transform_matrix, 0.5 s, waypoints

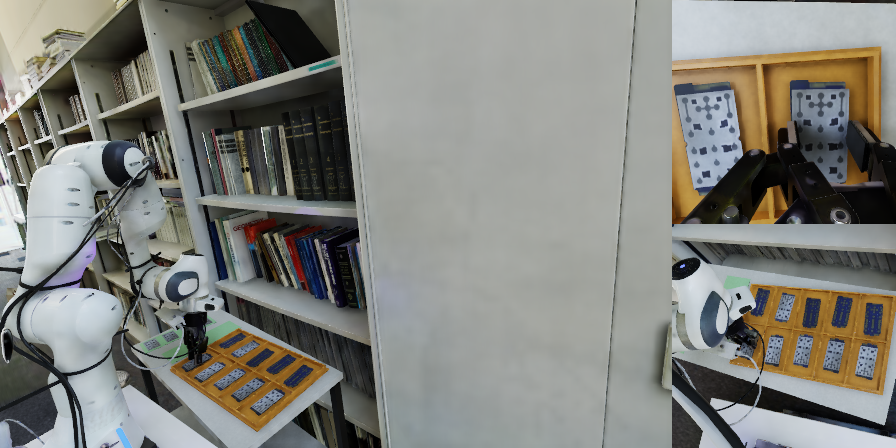R 335 151 -5, -20 4 -98, 19 98 0, 42. Camera -245 -837 643, 81 53 -25, 52 -84 -12
matrix: -0.960 0.192 -0.204 0.335 0.187 0.981 0.041 0.151 0.208 0.001 -0.978 -0.005; gripper: 0.042

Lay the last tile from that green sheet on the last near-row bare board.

matrix: -0.961 0.186 -0.205 0.336 0.182 0.983 0.040 0.151 0.209 0.001 -0.978 -0.005; gripper: 0.055
